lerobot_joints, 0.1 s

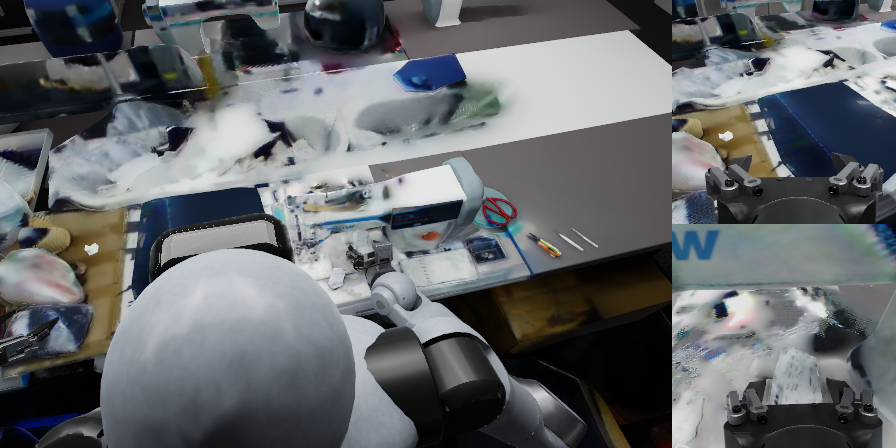R joints -79 54 14 120 48 -30 33, 458 -245 8, 81 -3 -59, -3 -100 0, 70. L joints 133 -52 -111 -122 -53 34 50, 300 451 260, 76 -32 -57, -37 -93 2, 90. Camera -77 -45 951, 55 -12 -83, -22 -98 0
{"right_j1.pos": -79.0, "right_j2.pos": 53.5, "right_j3.pos": 13.5, "right_j4.pos": 120.2, "right_j5.pos": 48.0, "right_j6.pos": -29.5, "right_j7.pos": 33.2, "right_grip.pos": 78, "left_j1.pos": 132.7, "left_j2.pos": -51.7, "left_j3.pos": -110.8, "left_j4.pos": -122.1, "left_j5.pos": -52.6, "left_j6.pos": 34.5, "left_j7.pos": 49.8, "left_grip.pos": 100}

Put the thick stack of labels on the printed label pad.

{"right_j1.pos": -81.0, "right_j2.pos": 53.1, "right_j3.pos": 14.3, "right_j4.pos": 123.0, "right_j5.pos": 48.2, "right_j6.pos": -30.0, "right_j7.pos": 34.4, "right_grip.pos": 78, "left_j1.pos": 132.7, "left_j2.pos": -51.7, "left_j3.pos": -110.8, "left_j4.pos": -122.1, "left_j5.pos": -52.6, "left_j6.pos": 34.5, "left_j7.pos": 49.8, "left_grip.pos": 100}
